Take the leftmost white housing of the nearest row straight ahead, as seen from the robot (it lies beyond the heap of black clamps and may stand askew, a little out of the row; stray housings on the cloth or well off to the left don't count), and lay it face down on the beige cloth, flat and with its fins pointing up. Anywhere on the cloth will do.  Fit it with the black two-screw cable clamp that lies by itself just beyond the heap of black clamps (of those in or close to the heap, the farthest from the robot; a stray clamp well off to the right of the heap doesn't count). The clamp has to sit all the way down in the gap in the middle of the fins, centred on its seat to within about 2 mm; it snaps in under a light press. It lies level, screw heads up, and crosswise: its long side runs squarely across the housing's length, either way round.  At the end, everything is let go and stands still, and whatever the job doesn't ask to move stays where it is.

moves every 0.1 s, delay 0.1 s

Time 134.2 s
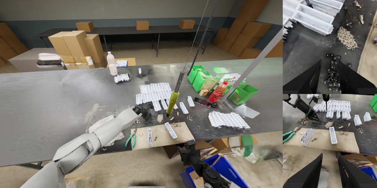C545 R561664301481558579597499524042e633617169 L517690375550580534557499418042e422623274 E500544

R507496496500499501500 Le496493505
R505497496e512487501 L498496502
R502498497 L499496503
R501498499
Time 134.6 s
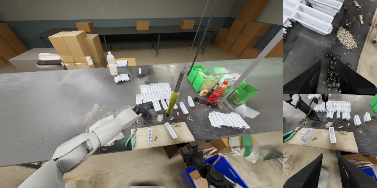C545 R564663300479557579597500526042e636614168 L517690375550579534557498418042e422622275 E500544

R500498500 L501500498
R499498500
R499498500
hold
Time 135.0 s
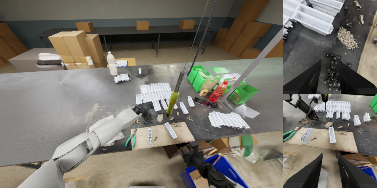C545 R564663300479557579597500526042e637613169 L517690375550580534557499418042e422622275 E500544

hold
hold
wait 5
L503501501
L505502502
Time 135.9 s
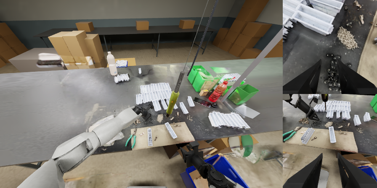C545 R564663299479557579597500525042e637613169 L517690375550580534557499418042e422622275 E500544

L507502503500499501500
L510501503
L511501502
L510502502
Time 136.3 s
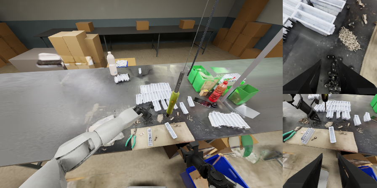C545 R564663299479557579597500525042e637613169 L519692376549580535559499419042e424622276 E500544

L506501501
L504499500
L503498500
L502498500
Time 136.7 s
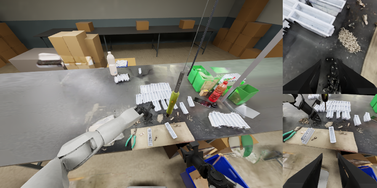C545 R564663299479557579597500525042e637613169 L520693377549580535559499419042e426622277 E500544

L503498499
L502498500
L501498500
L501498500
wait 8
L501500501
L503501502
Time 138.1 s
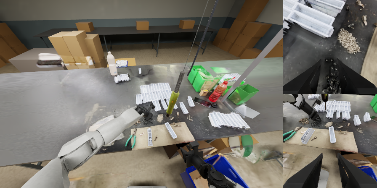C545 R564663299479557579597500525042e637613169 L520693377549580535559499419042e426623277 E500544

L504502501
L504502501
L503503501
L501504501
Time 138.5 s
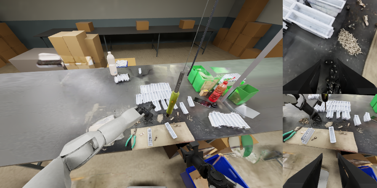C545 R564663299479557579597500525042e637613169 L522694378549580535559499419042e428623277 E500544

hold
hold
L501499500501501500460
L501499500501500500460
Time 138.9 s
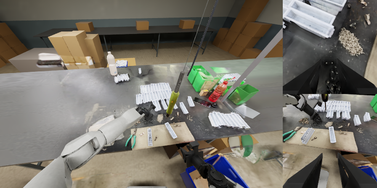C545 R564663299479557579597500525042e637613169 L522695378549580535558499419035e428623277 E500544

L500498500500500500473
L500499499500500500477
L500499500500500500477
L500498500500500500477
L494487497
L489476493
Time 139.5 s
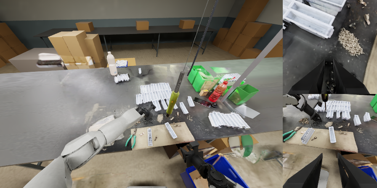C545 R564663299479557579597500525042e637613169 L522695377549580535558500418023e427623277 E500544

L480462490
L470455490
L471458484500495501490
L477465478501491501490
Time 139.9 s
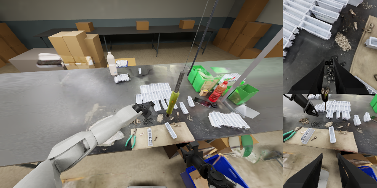C545 R564663299479557579597500525042e637613169 L516678374549579536559500419023e418620274 E500544

L490485467500487500490e482510470
L501500458498484499490e494520464
L503506458498483499490
L503503461499482499490
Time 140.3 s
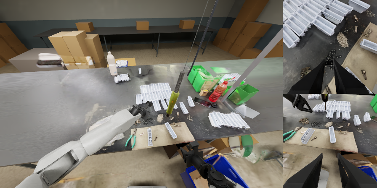C545 R564663299479557579597500525042e637613169 L511671365540579547574502433023e412624264 E500544

L505502460499481499490
L508502455499480498490
L508503452499478498490e516524457
L507503450499477498490e517521457
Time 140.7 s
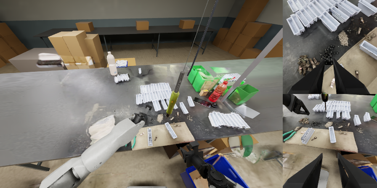C545 R564663299479557579597500525042e637613169 L511671354526578557590503455023e419636247 E500544

L507500452500477498490e523522454
L505499456500478498490e532524450
L510500457499480497490
L509500462499482497490
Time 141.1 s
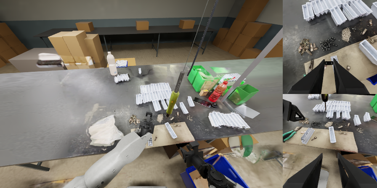C545 R564663299479557579597500525042e637613169 L511670341511577563598503480023e427644233 E500544

L505500471499485498490e581521423
L506509469497486498490e577513430
L508515470495488498490e569507439
L508516475495490499490e557502453
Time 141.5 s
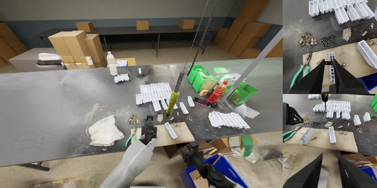C545 R564663299479557579597500525042e637613169 L512671334502576564600501495023e448650213 E500544

L508515483496494499490e541499469
Re501498501 L508509491497498499490e514498490
L503507496
L497504503499500501490
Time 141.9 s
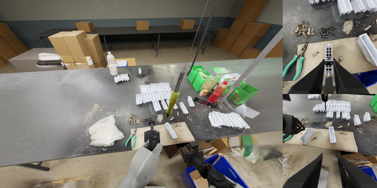C545 R564663299479557579597500525042e637613169 L516676328500580561600499500023e460651203 E500544

L498504503e504498499
L499505501e504498498
L501506500
L501506500
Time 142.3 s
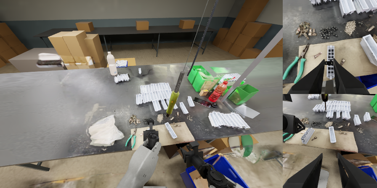C545 R564663299479557579597500525042e637613169 L514677330499579561600500501023e459651205 E500544

L500504500
hold
hold
hold
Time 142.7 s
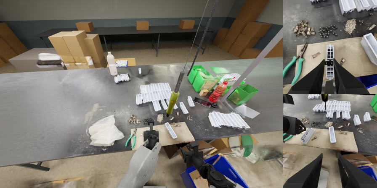C545 R564663299479557579597500525042e637613169 L514679330500580560600500501023e459651205 E500544

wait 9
L502501501500501500490
L504504502500502500490
L502506501
L500504502
L499503502e505498497
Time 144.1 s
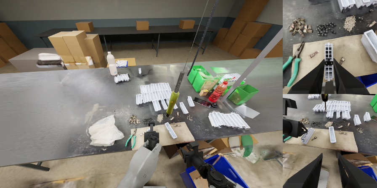C545 R564663299479558579597500525042e637613169 L516682329501580560600500499023e458651205 E500544

L500504501e505498497
L501505500
L501506500
L500506500
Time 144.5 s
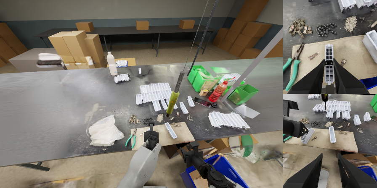C545 R564663299479558579597500525042e637613169 L515684330501579561600500499024e459651205 E500544

L500505500
L500507499
L499508499
L499505500
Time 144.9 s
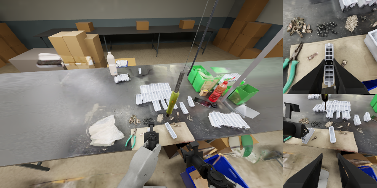C545 R564663299479558579597500525042e637613169 L516685331500579561600500500024e459651205 E500544

L499504499
L498500498e504498496
L498497498
Re501497501 L501498496e498498500
